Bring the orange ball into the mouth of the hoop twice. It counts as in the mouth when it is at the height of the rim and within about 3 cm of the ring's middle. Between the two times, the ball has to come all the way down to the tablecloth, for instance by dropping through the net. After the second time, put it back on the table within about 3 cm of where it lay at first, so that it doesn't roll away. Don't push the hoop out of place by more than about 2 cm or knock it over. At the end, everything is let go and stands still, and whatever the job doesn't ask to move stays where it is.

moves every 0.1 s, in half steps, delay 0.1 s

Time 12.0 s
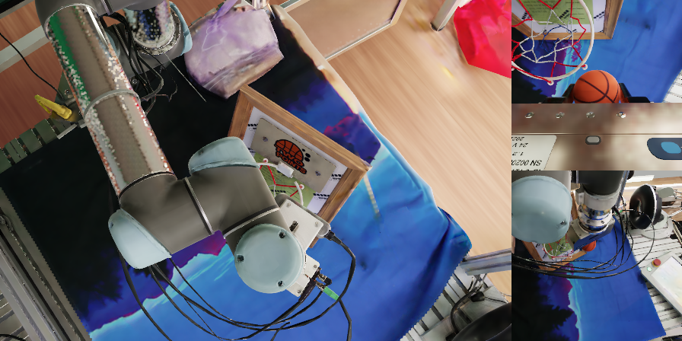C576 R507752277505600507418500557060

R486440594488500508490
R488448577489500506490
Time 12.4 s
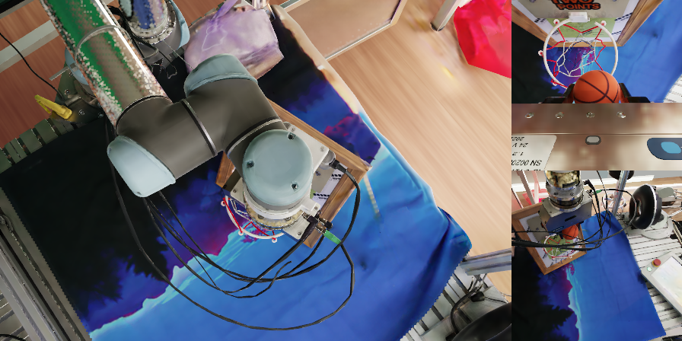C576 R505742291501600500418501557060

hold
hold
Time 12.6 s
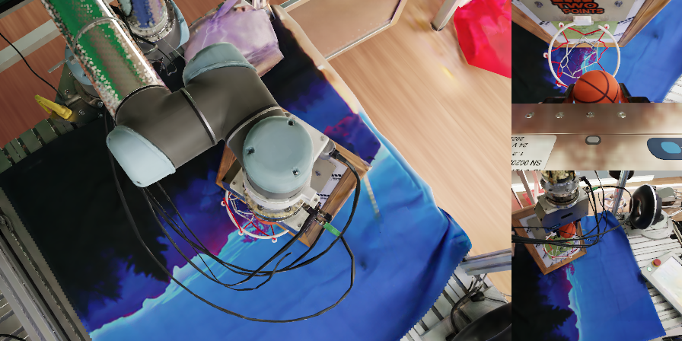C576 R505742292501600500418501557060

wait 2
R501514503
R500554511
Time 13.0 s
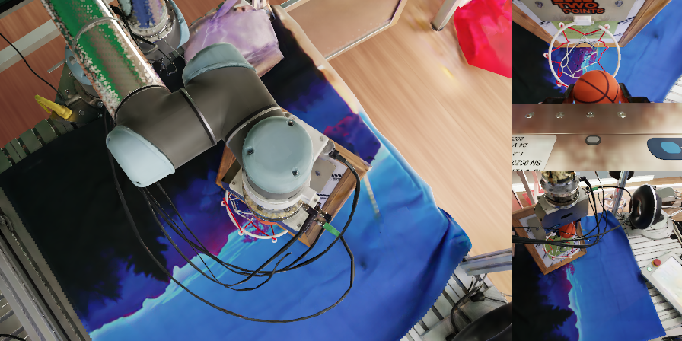C576 R505743291501600500418501557060

R499602523
R494630536
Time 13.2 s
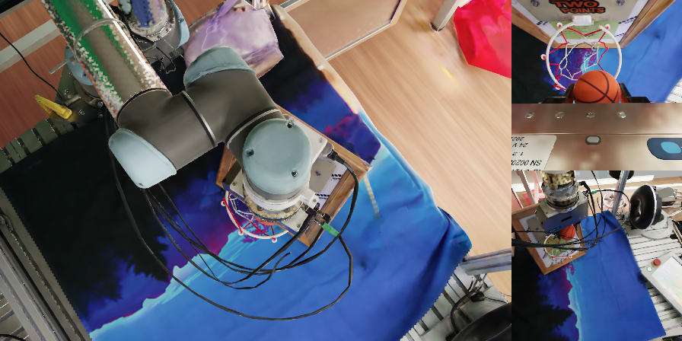C576 R505748292501600500418501557060

R492628542
R490592535
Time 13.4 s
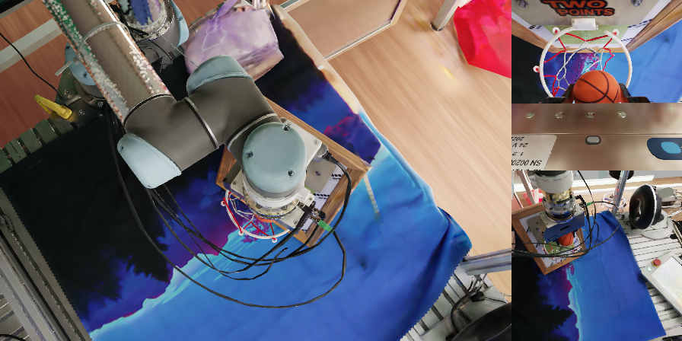C576 R504764297501600500418501557060

R495544517
R498510506
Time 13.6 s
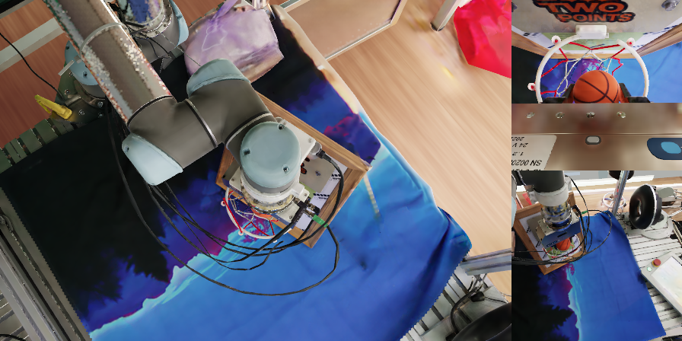C576 R503769299501600500418501557060

hold
hold
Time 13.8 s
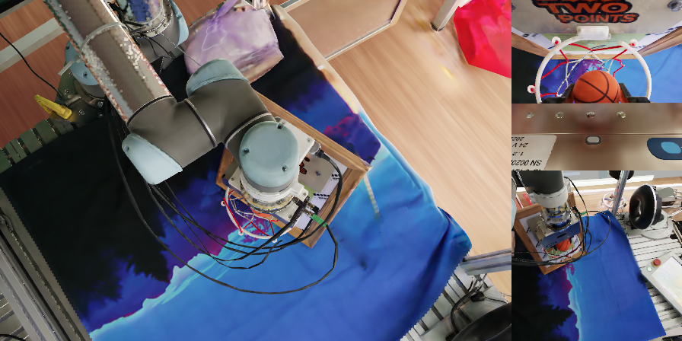C576 R503769299501600500418501557060

hold
R501478498
R500456496
R499426476
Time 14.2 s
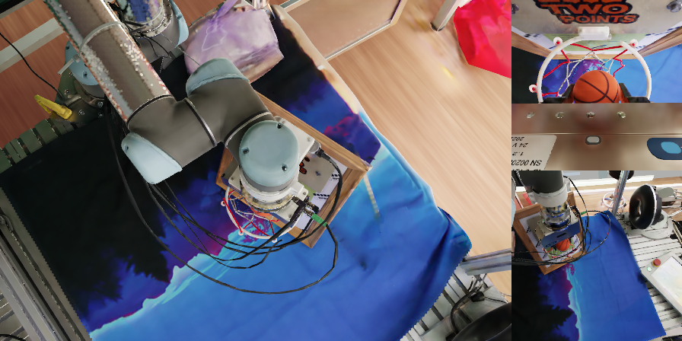C576 R503765299501600500418501557060

R497418460
R497420434
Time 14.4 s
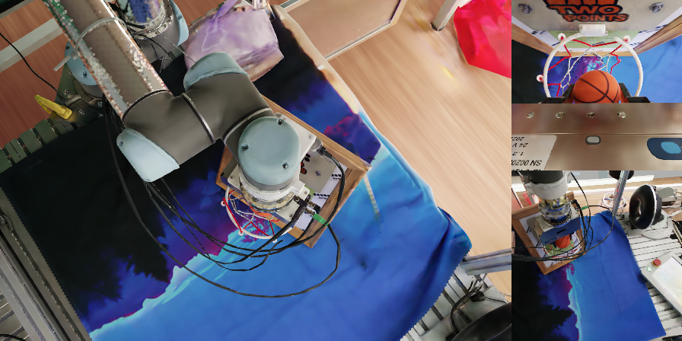C576 R503760297501600500418501557060

R495434422
R493444411
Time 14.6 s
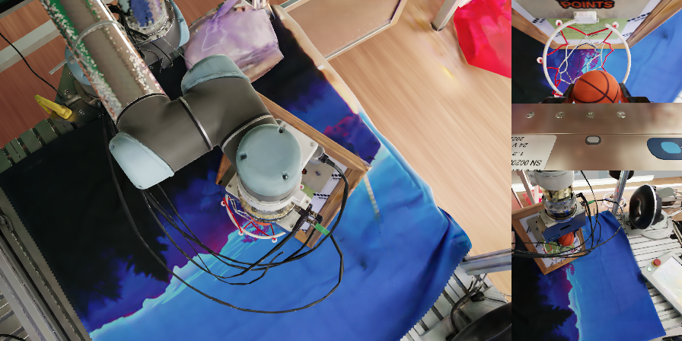C576 R503751289501600500418501557060

R493444411
R494450420
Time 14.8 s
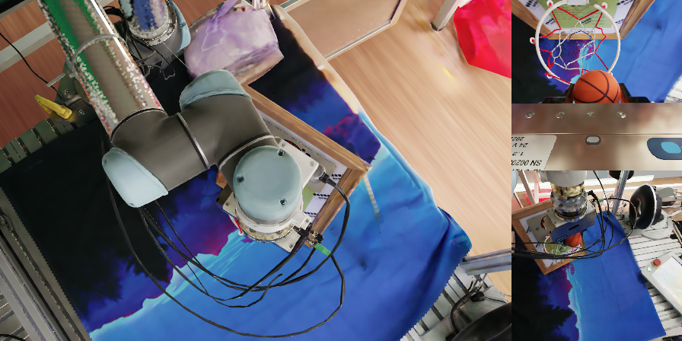C576 R502746281501600500418501557060

R494456429
R496478457
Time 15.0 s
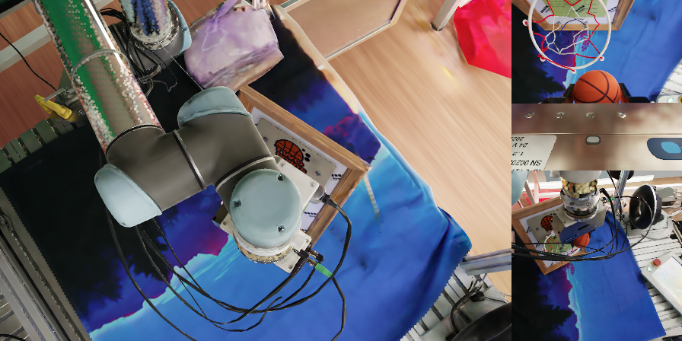C576 R501741274501600500418501557060

R499492480
hold
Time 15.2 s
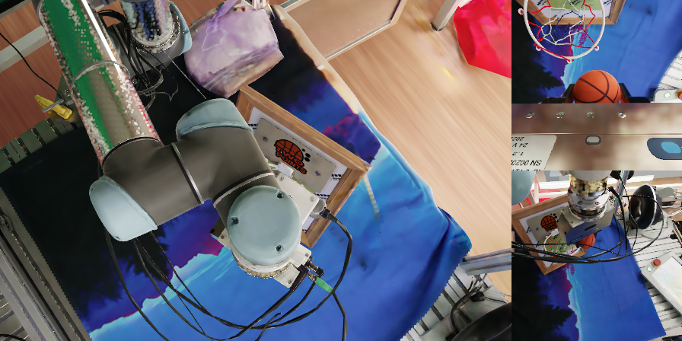C576 R501740272501600500418501557060

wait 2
R503512493
R505542476
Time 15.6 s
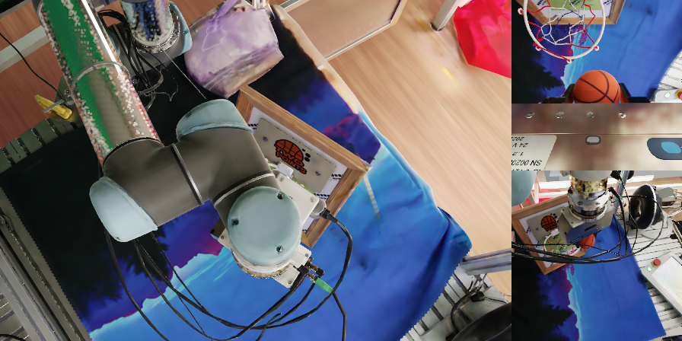C576 R501740271501600500418501557060

R511588453
R512632434
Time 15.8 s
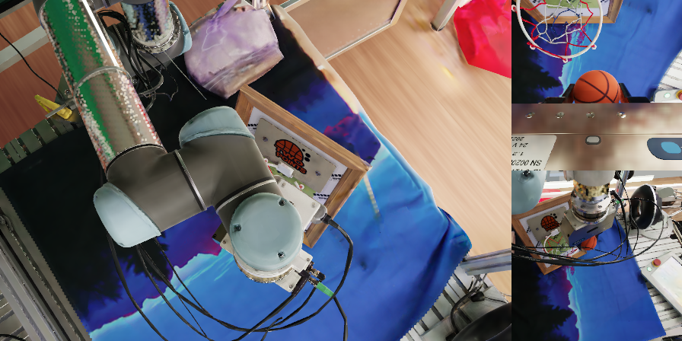C576 R502747268501600499418501557060

R510666427
R503686430
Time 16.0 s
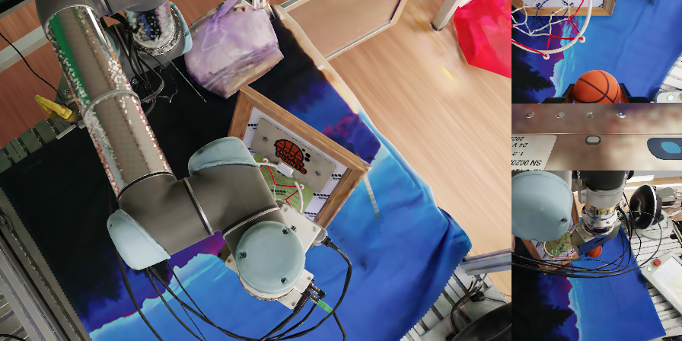C576 R503757263501600499418501557060

R494698439
R489696452
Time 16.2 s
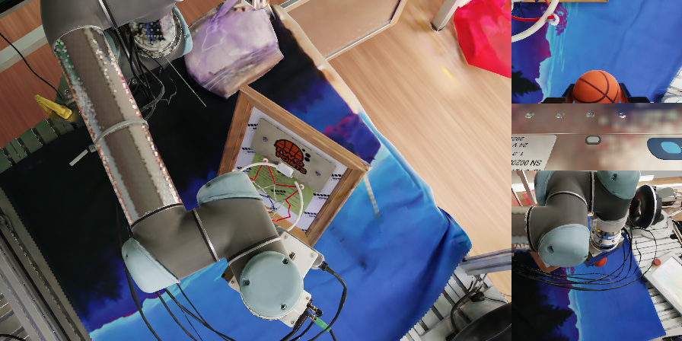C576 R503779255501600499418501557060

R482684469
R481660484
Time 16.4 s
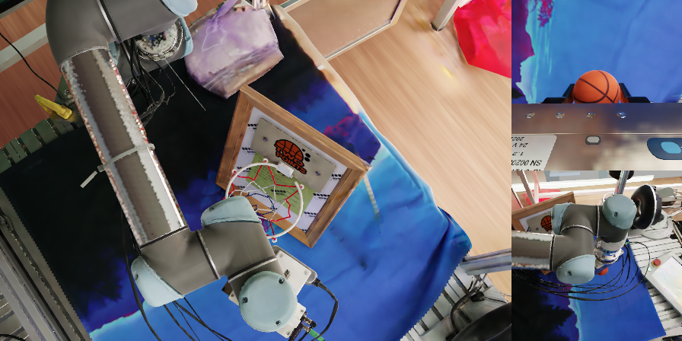C576 R502797251501600499418501557060

R481624492
R488578497
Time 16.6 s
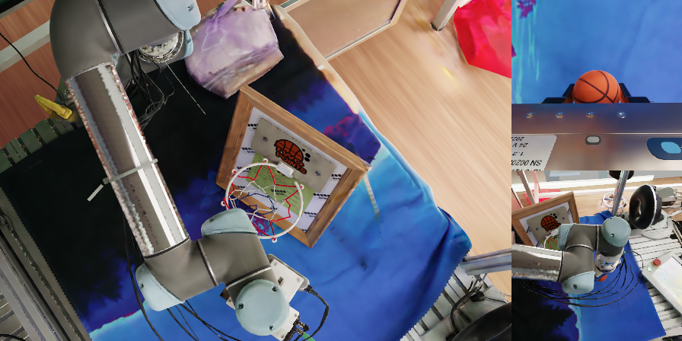C576 R500809250501600500418501557060

R492534499
R496510500
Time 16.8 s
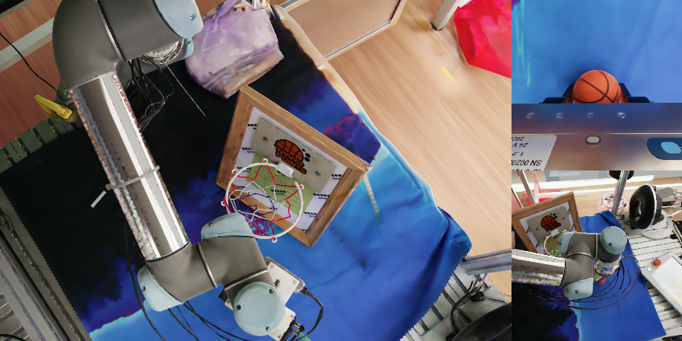C576 R500813250501600499418501557060

R497504501
R497504501
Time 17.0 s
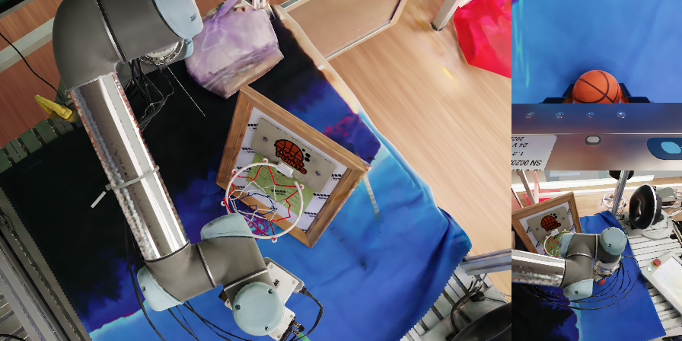C576 R500813250501600500418501557060

R497502501
R497502501
R497502501
R497504501
R497502501
R498478499
R497454497
R497414497
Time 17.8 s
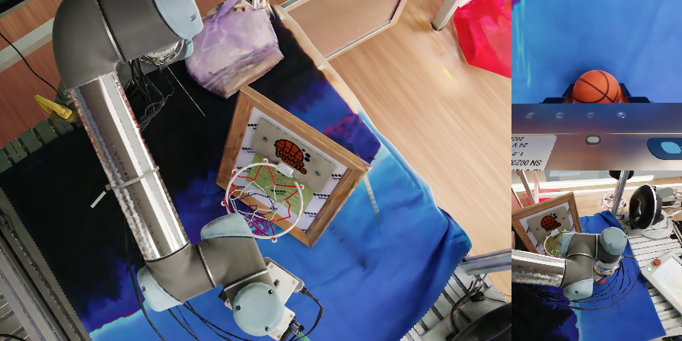C576 R500810250501600500418500557060

R498392499
R500378506
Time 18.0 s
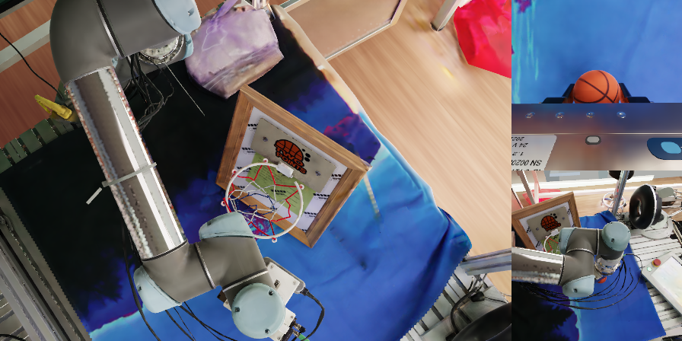C576 R499801250501600500418500557060

R501380513
R502384527
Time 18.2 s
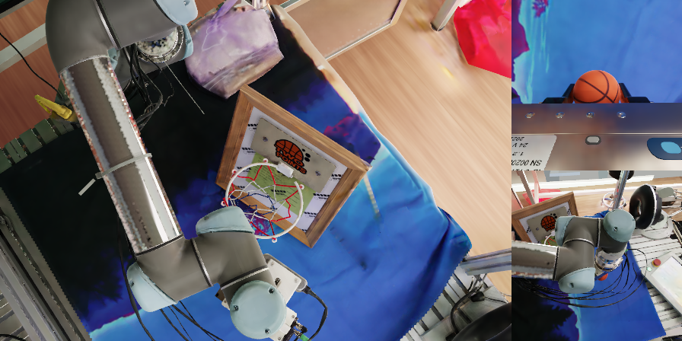C576 R499790251501600500418500557060

R503386536
R504392549
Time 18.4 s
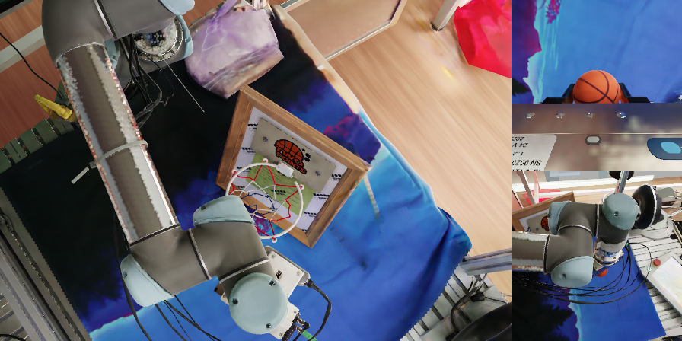C576 R500780254501600500418500557060

R505394556
R505402567
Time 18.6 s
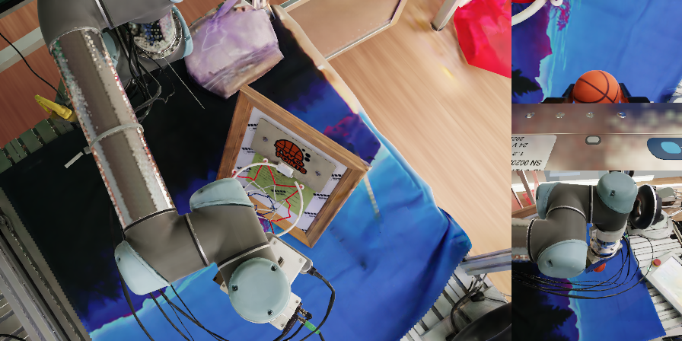C576 R500770260501600500418500557060

R506406571
R506414582
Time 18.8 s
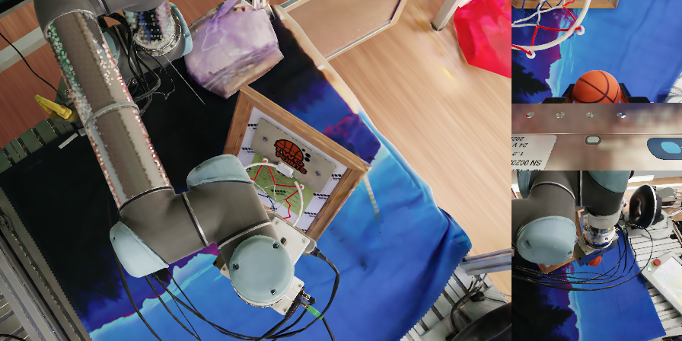C576 R501762266501600500418500557060

R508418587
R507426594
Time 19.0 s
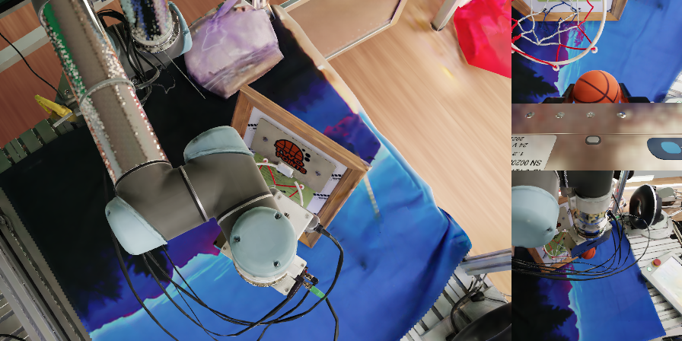C576 R501754274501600500418500557060

R508430596
R507442585
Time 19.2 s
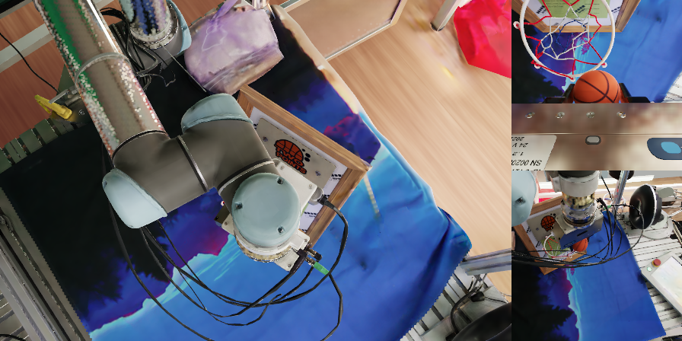C576 R502748283501600500418500557060

R505452569
R502474538
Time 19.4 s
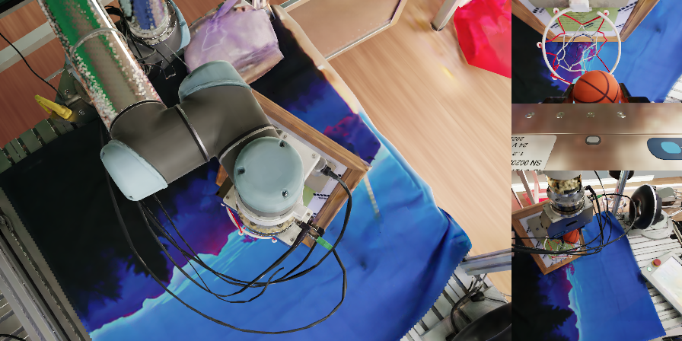C576 R503744289501600500418501557060

R500488515
hold
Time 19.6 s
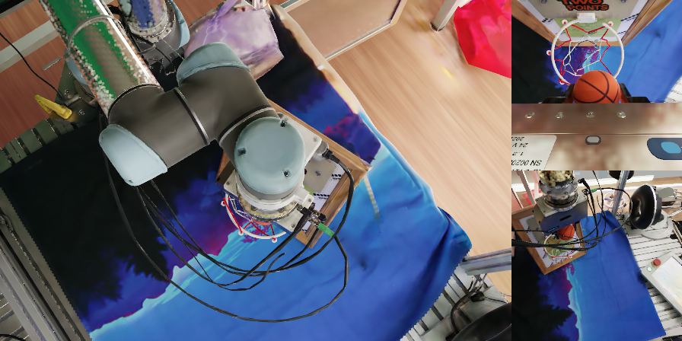C576 R503742291501600500418501557060

hold
R501514503
R504552510
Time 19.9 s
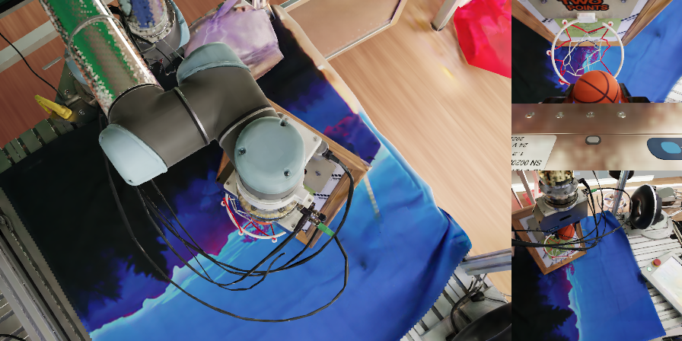C576 R503743291501600500418501557060

R505602524
R505632536
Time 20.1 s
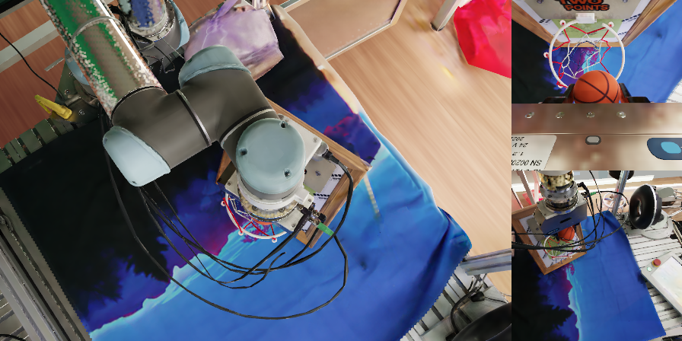C576 R503751293501600500418501557060

R501630541
R497592533
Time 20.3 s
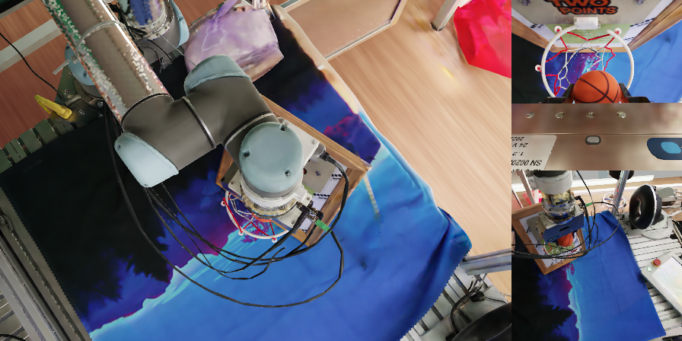C576 R504761296501600500418501557060

R497544518
R498510506
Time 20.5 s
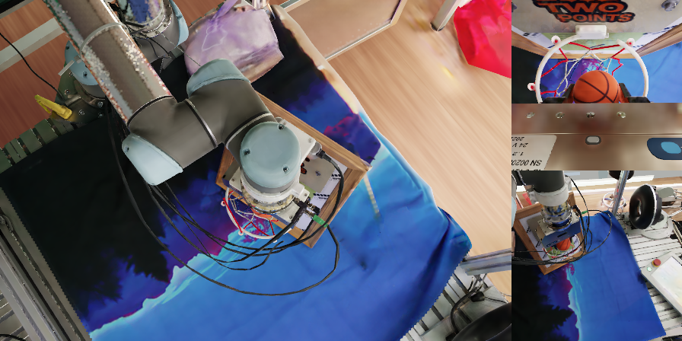C576 R503769299501600500418501557060

hold
hold
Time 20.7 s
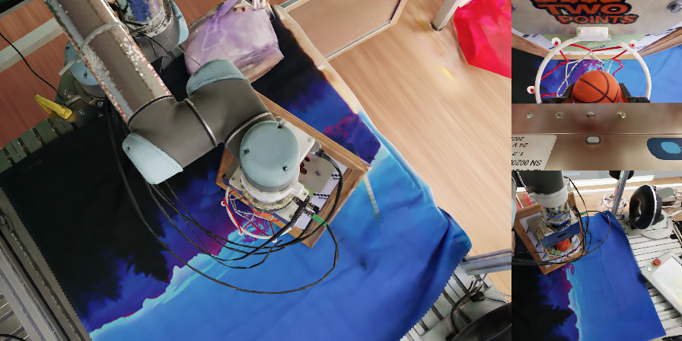C576 R503769299501600500418501557060

hold
R499478497
R498456495
R499426476503500499490
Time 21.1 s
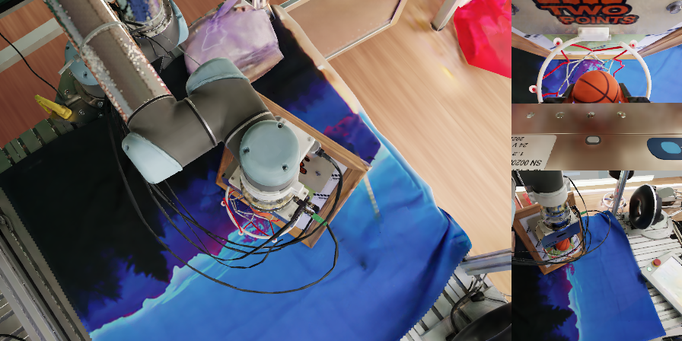C576 R503765299501600500418501557060

R497418460505500498490
R497420434509500493490
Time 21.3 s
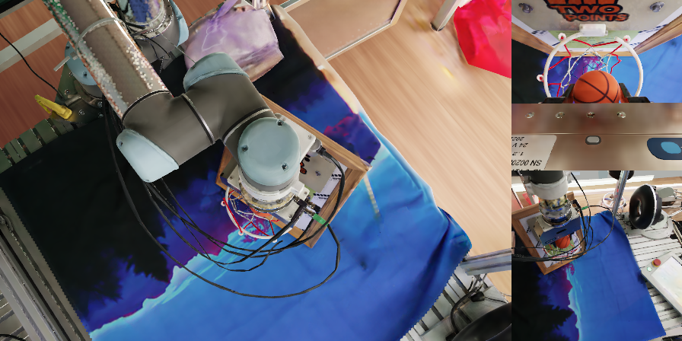C576 R503760297501600500418501557060

R495434422512500492490
R495444412515500489490
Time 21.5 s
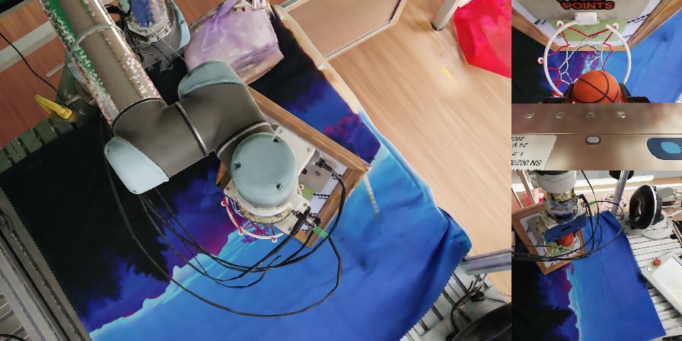C576 R502751289504600505418501557060

R497444412515500491490
R496450421513500490490
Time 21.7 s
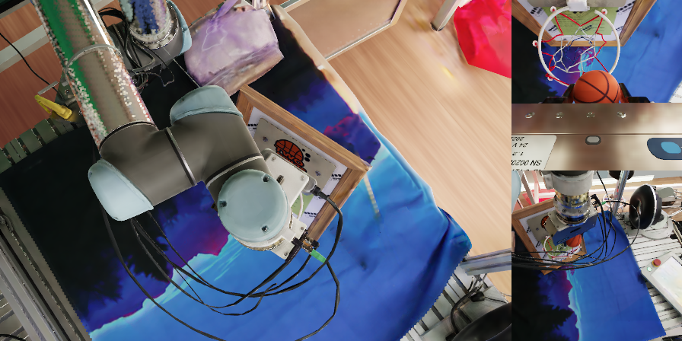C576 R502746281507599509418501557060

R496458429511500494490
R497478460506500496490
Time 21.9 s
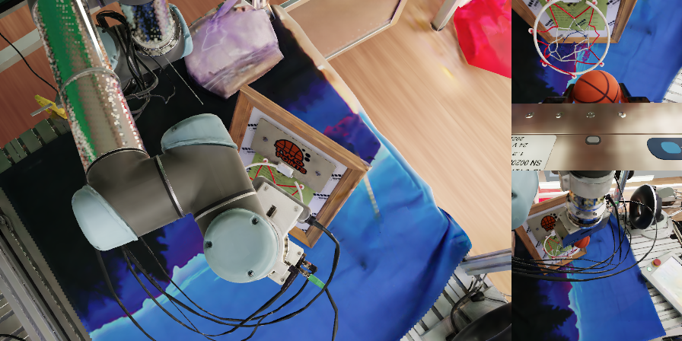C576 R501741274510599513418501557060

R501492481
hold
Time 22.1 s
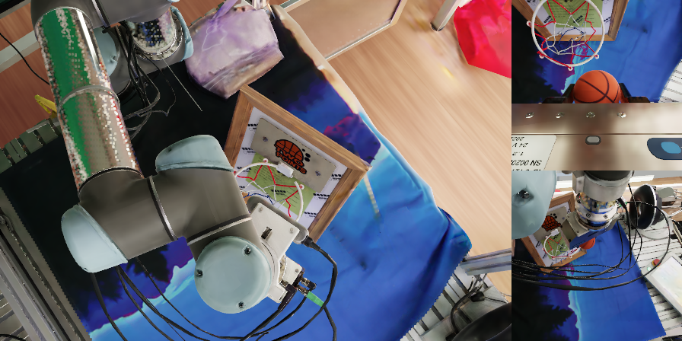C576 R501740272510599514418501557060

hold
hold
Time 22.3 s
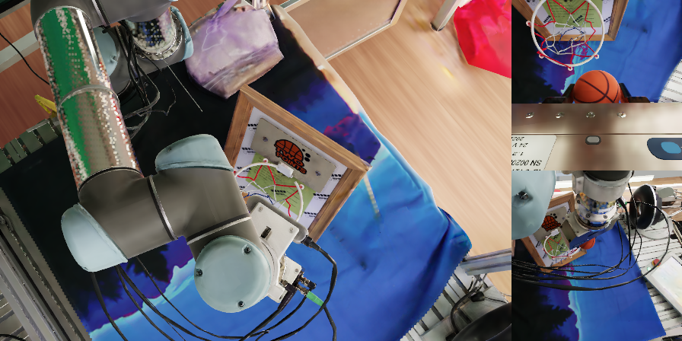C576 R501740272510599514418501557060

hold
R502512494
R505542483
R510588470
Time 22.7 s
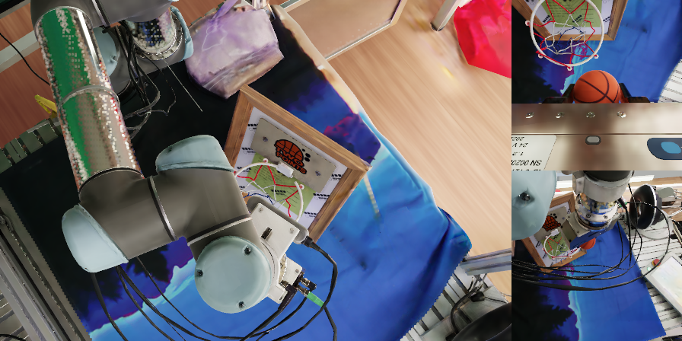C576 R502742271510599513418501557060

R512632460
R509666461
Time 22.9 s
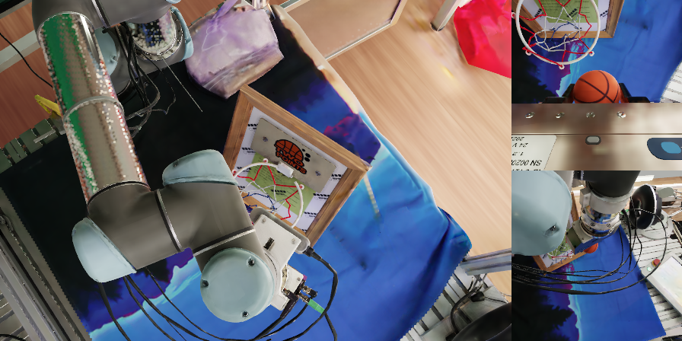C576 R503750268510599513418501557060

R505688467
R499698480
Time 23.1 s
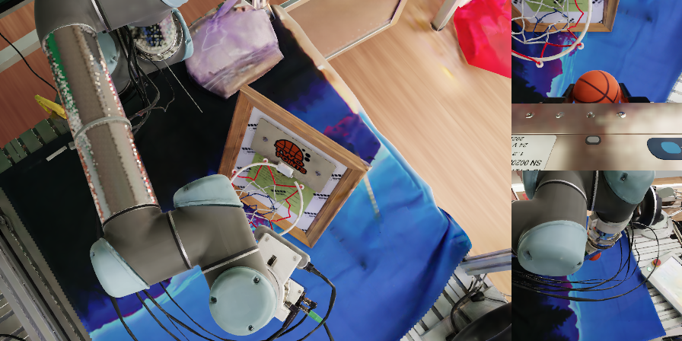C576 R504770264510599513418501557060

R491696494
R487682510
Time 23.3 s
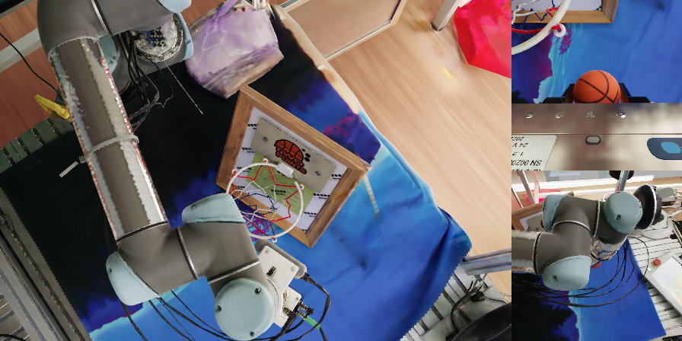C576 R504788263510599513418501557060

R484656519
R485620522
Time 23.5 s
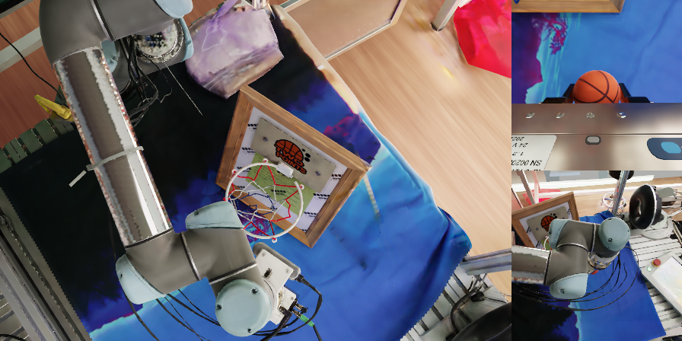C576 R502804264510599513418501557060

R487576516
R493534508
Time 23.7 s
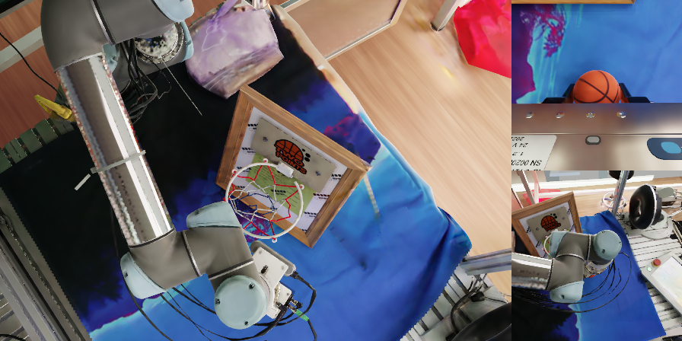C576 R501812266510599514418501557060

R497508501
hold
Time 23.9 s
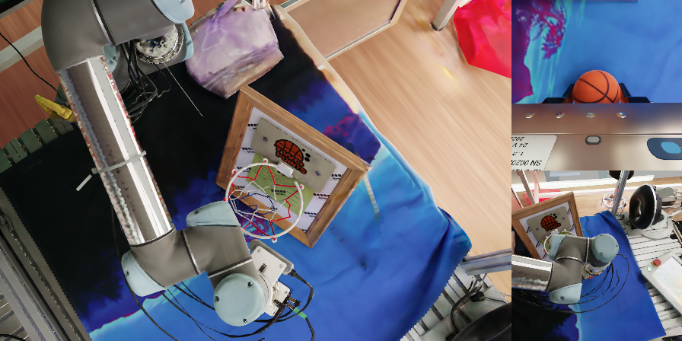C576 R501813266510599514418501557060

hold
hold
R498500499502500501540
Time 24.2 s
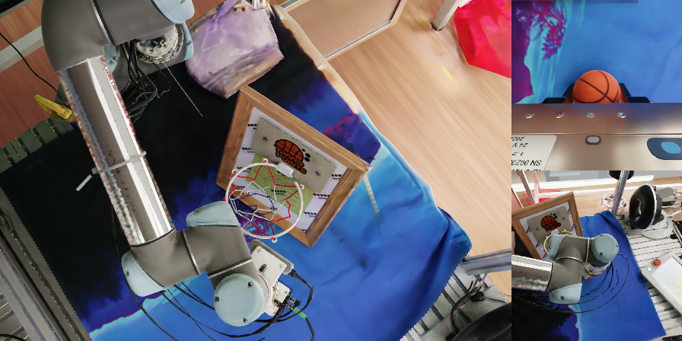C576 R501813267510599514418501557060

R498500499500500500540
R495476496500500500538
